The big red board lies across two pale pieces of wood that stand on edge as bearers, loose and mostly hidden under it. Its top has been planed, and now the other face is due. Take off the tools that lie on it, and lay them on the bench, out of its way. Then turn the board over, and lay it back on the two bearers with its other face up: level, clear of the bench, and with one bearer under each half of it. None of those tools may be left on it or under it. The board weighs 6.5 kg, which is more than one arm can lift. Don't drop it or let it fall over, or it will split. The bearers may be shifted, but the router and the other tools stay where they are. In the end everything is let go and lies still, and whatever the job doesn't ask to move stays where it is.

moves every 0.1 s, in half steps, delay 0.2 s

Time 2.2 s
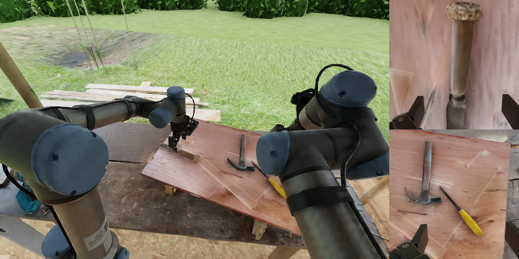C541 R579617361511590542598496481087 L478674413500600500454500411087

R515608532470464492500
R518620529468460492500
R521630522466456495500
R521634514469456496500
R520632508469456500500
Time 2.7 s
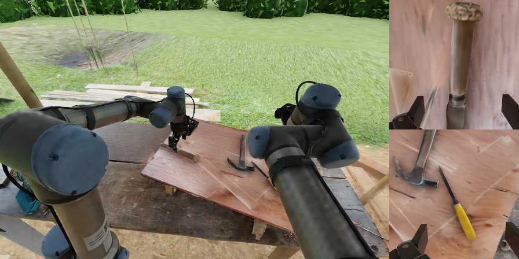C541 R582641368508597524599489512087 L478674413500600500454500411087

R520624500472460504500
R519612494475464505500
R514594491479470506500
R511572492485476505500
R507544493491486504500
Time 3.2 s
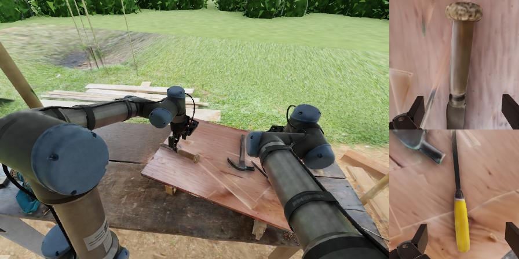C541 R587668368502600504590496543087 L478674413500600500454500411087

R503520495496494503500
R500504498
R500502500
hold
hold
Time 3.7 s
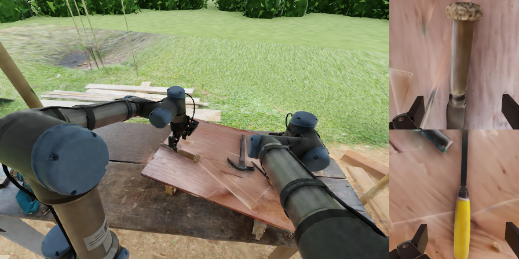C541 R587674367500600500587500549087 L478674413500600500454500411087

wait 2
R502512498500502500468 L504512499500504500469
R502524498500502500468 L507524496500508500469
R501532496500504500469 L509532496500510500470
R502524498500502500485 L505524497500508500486
R502524498 L504526497500506500500
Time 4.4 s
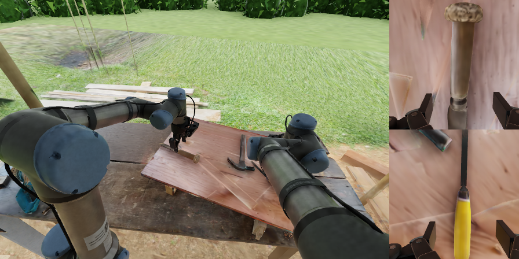C541 R588677367500600500588500548055 L479677413500600500451500413057

R502526498500502500500 L502528498500508500500
R502532498 L504536497498508500500
R502524498 L502526500498506500500
R502524498500502500500 L502526498
R502526498500504500500 L500528498
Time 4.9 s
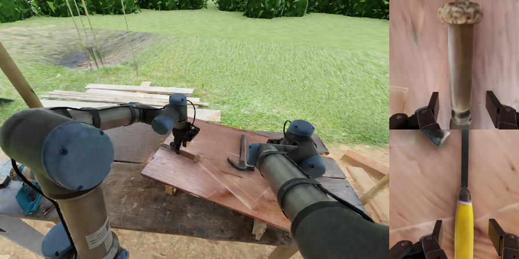C541 R588683366500600500589500546055 L480683413500600500446499416057

R501532496 L500534498
R502524498 L500526498
R500512498500502500460 L500514498500500500460
R500502500500502500460 L500504500500500500460
R500500500500500500460 L500502500500500500460
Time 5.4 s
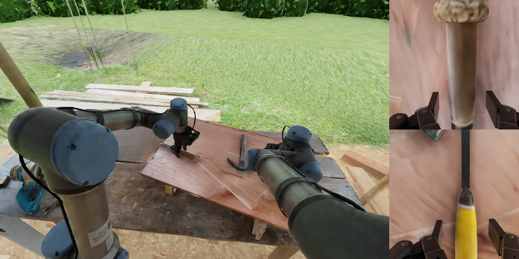C541 R588688366500600500589500545055 L480688413500600500446499416056

R500500500500500500461 L500502500500500500461
R500500500500500500475 L500500500500500500472
R500500500500500500475 L500500500500500500471
R500500500500500500475 L500500500500500500471
hold
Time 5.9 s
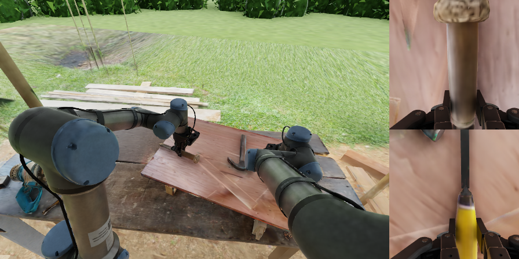C541 R588688366500600500590500544025 L480688413500600500446499416029

hold
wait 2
R500488500 L500488500
R500476500 L500476500
R500464502 L500466500
R500464502 L500460502
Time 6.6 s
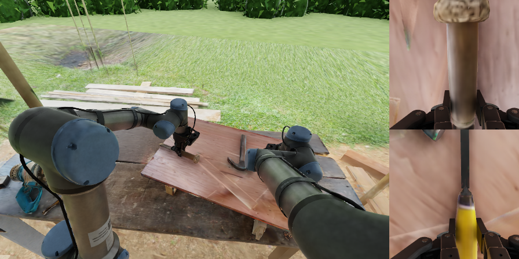C541 R588687365500600500590501544025 L480687412499600499446499416029

R500474502 L500470500
R500474502 L500470502
R500472502 L500470500
R500464502 L500460502
R500464500 L500460502
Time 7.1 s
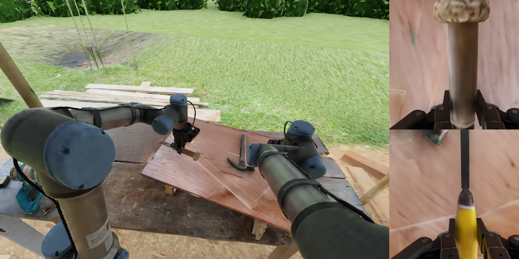C541 R588681366500600500590500544025 L480681412499600499446499416029

R500474500 L500470502
R500486500 L500484502
R500496502 L500492500
L500494502
L500494502
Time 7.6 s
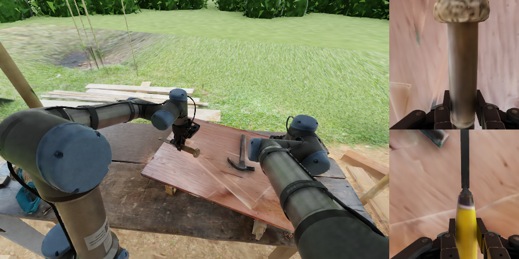C541 R588676365500600500590500544025 L480677412499600499446499416029

L500494502
L500496500
hold
hold
hold
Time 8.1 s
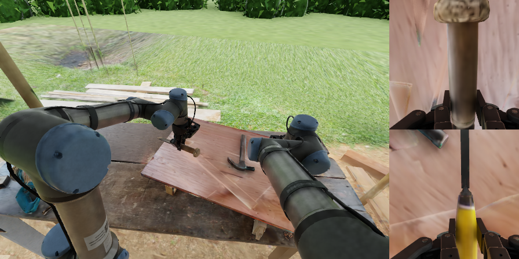C541 R588676366500600500590500544025 L480676413500600500446499416029

hold
L492500512500498500490
L467504548500488500490
L426510599500474500490
L376522645500458500490
L329528675500448500490
L279534691500440500490
L346526625500460500490
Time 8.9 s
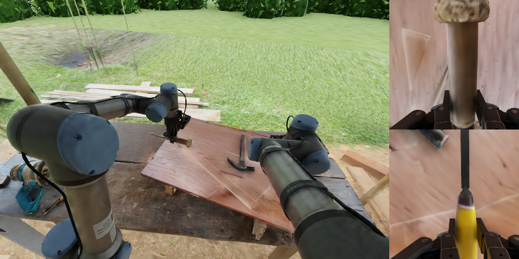C541 R588676366500600500590500544025 L461678435500600500466500406029

L318530618500456500490
L271540618500448500490
L291534605498454500490
L282538581498454498490
L252544566498450498490
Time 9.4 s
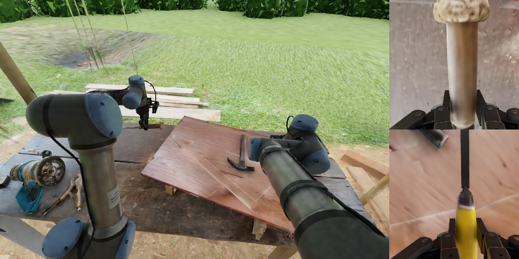C541 R588676366500600500590500544025 L412685466499600500506501400029

L275540558500456500490
L290540532500460500490
L285540517500460500490
L227550510500448500490
L295542494500462500490
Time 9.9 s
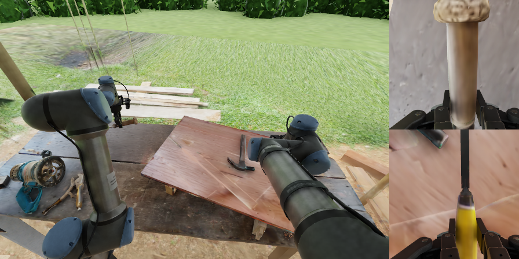C541 R588676366500600500590500544025 L363692476500600500538500408029

L370530492500476498490
L442516495500490498490
L487508498
L502506500
L502506500
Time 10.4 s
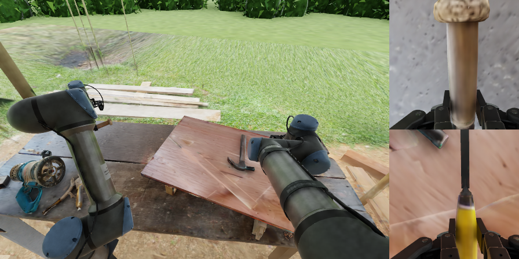C541 R588676366500600500590500544025 L335697475500600500554500416029

L500506500
L500506500
L500504500
hold
R506498507
R524492526
R553486552500504500490
R587484578
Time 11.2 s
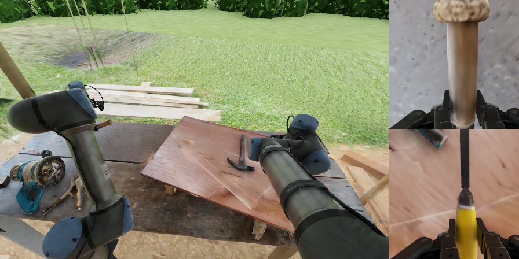C541 R589675367500600500590500544025 L335698475500600500554500416029

R619486596498508500490
R650494604498508500490
R676506603498510500490
R699522595500508500490
R713536577500508500490
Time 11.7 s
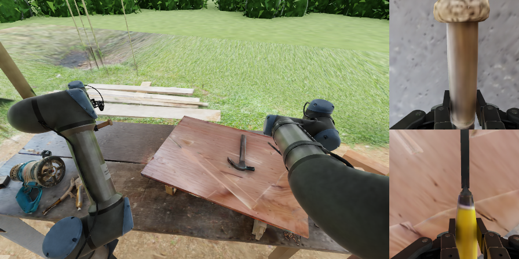C541 R617672388500600500592500539025 L335698475500600500554500416029

R719550556500508500490
R713560533498508500490
R695564514498508500490
R667562499500506500490
R627552491500506500490
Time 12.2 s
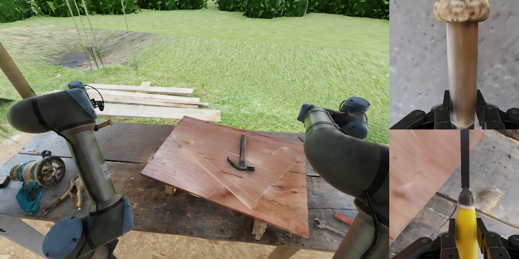C541 R665682401500600500594500533025 L335698475500600500554500416029

R580536490
R534518495
R508508498
R500506500
R500506500
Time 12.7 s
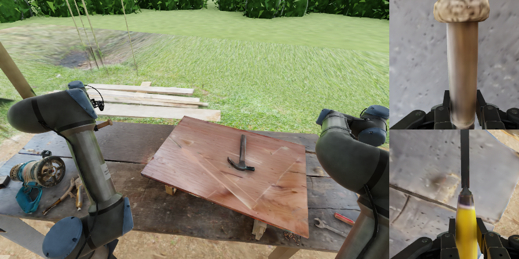C541 R683688399500600500595500530025 L335698475500600500554500416029

R500506500
R500506500
R500504500
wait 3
R500512500 L500508500
R500524500 L500514500
R500534500 L500520500
R500536498 L502520498
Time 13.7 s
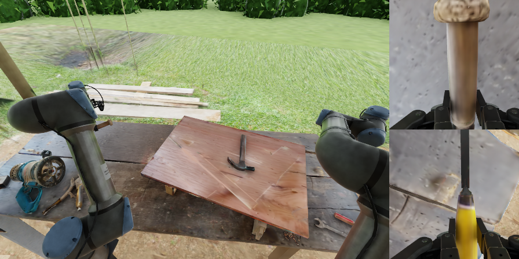C541 R683691399500600500595500530025 L335699476500600500554500416029

R500534498 L502520498
R498534498 L502520498
R500534500 L500522500
R500532498 L500520500
R500532500 L500520500
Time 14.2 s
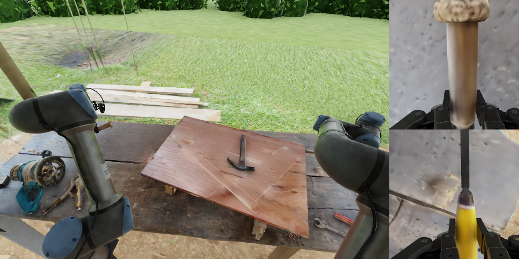C541 R683698399500600500595500531025 L335703475500600500554500416029

R498532498 L502518498
R500534500 L502520498
R500534498 L502520498
R500534500 L500522500
R498536498 L500522500
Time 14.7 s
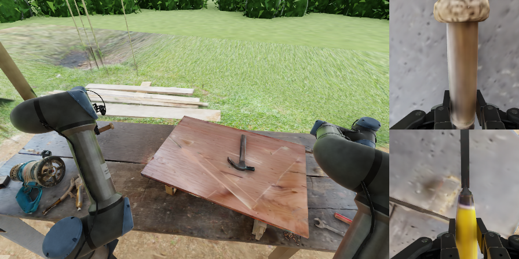C541 R683705399500600500595500531025 L335707475500600500554500416029

R500536498 L500520500
R500532498 L502518498
R500526500 L502518498
R500522498 L502520498
R498514498500500500523 L500514500500500500519
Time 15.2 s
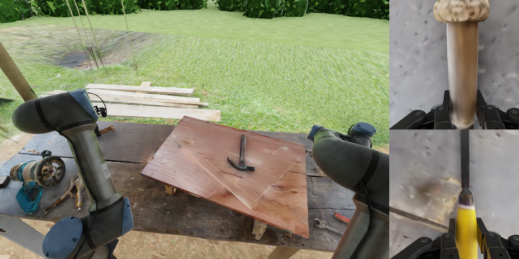C541 R683712399500600500595500531025 L335711475500600500554500416029

R498506498500500500523 L500508500500500500519
R498502498500500500523 L502504500500500500519
R500500500500500500516 L500502500500500500513
hold
hold
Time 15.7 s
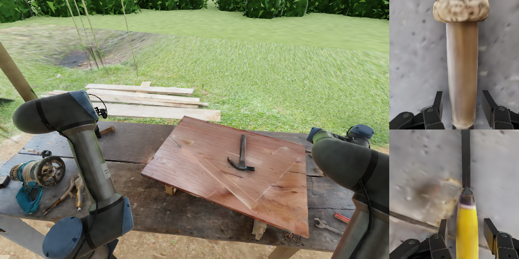C541 R683714399500600500595500531048 L335713476500600500554500416048

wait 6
R500488500 L500492500
R500476500 L500484500
R500466500 L500476500
R500460502 L498468502
R500462500 L498466502
R500462500 L498468502
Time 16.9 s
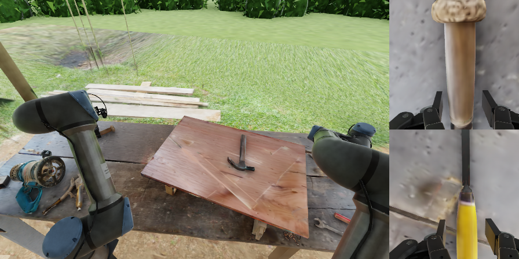C541 R683710399500600500595501531048 L335711475501600499554499416048

R500464500500500500489 L498468502500500502508
R500462502500500500489 L498468502500500502508
R500462502500500500489 L498466502500500502508
R500462502 L500468502
R500462502 L501468504
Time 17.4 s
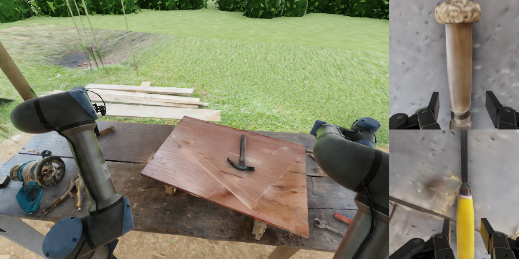C541 R683703399499600499595501531037 L335706475500600499554499416056

R500464502 L501468504
R500476500 L499476504
R500488500 L498484502
R500494500 L498492502
R500496500 L500492500
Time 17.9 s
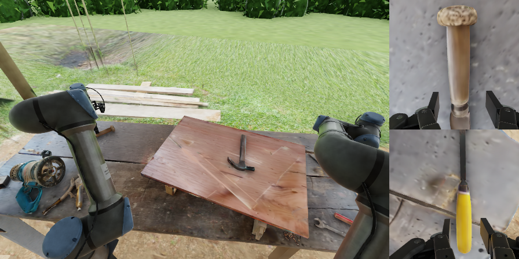C541 R683697399499600500595501531037 L335702475500600499554499416056

R500496500 L500492502
L500494500
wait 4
L511498506500504500500
L547494519500514500500
L601488537500530500500
L661484549500546500500
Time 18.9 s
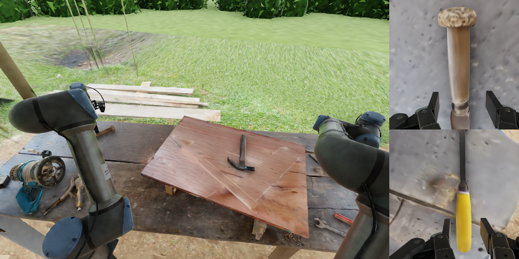C541 R683697399499600500595501531037 L337700476500600500552500415056

L713478555500560500500
L761472551500572500500
L802466539500584500500
L704478520500556500500
L725474502500560500500
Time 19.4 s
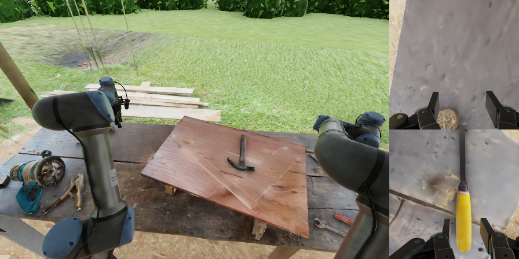C541 R683697399499600500595501531037 L387695487500600500507500400056

L769470480500572498500
L745474479500566500500
L744472457500566500500
L776470424500576500500
L749472429500568500500
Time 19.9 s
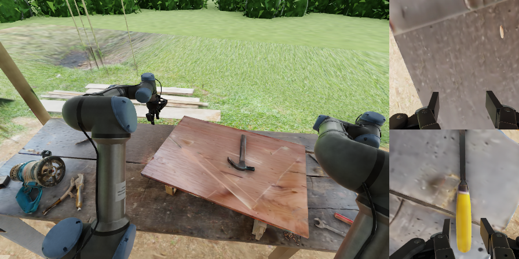C541 R683697399499600500595501531037 L436690485500600500461500408056

L736474407500568500500
L754468375500576500500
L726472385500568500500
L704474369500564500500
L707472344500568500500
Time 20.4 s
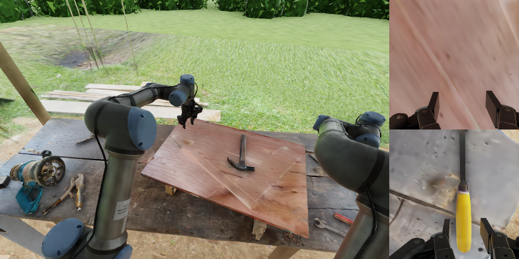C541 R683697399499600500595501531037 L500683460500600500414500449056

L684474361500560500500
L654476361500554498500
L647478348500556500500
L682470298500572500500
L637474330500558500500
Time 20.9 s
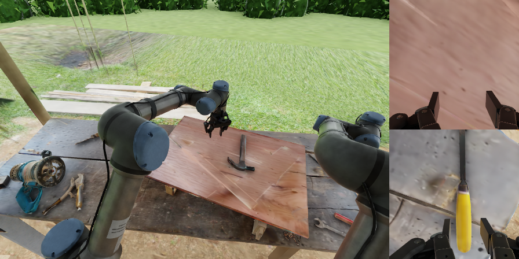C541 R683697399499600500595501531037 L538678428500600500400500492056

L594484369498542500500
L557490417500526500500
L525496464500512500500
L506502491
hold
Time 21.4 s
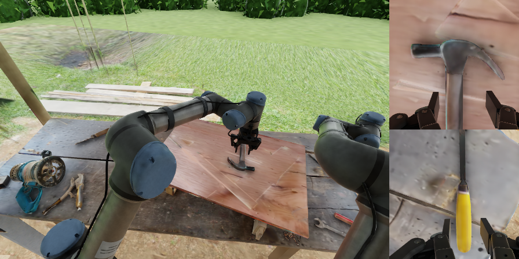C541 R683697399499600500595501531037 L558674401500600500403500523056

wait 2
L500514500
L502526502
L502536502
L502540502
L502538500
L504538499
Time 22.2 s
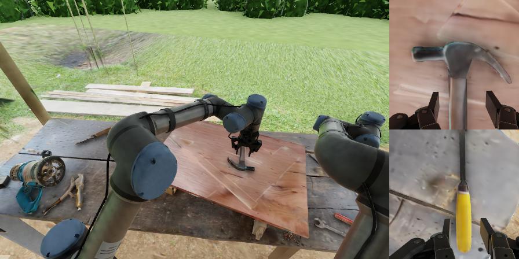C541 R683697399499600500595501531037 L559678401500600500403500523056

L504538499
L504540499
L504540499
L504540499
L502528498
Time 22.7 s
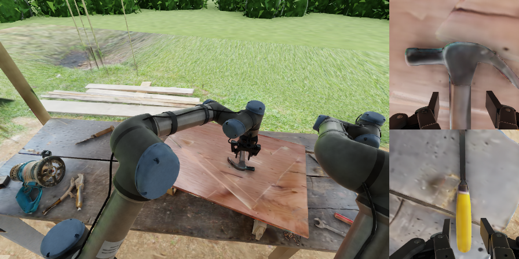C541 R683697399499600500595501531037 L559685402500600500403500523056

L500516498498500500460
L500508498498500500460
L500506500500500500460
L500506502500500500461
L500506502500500500472
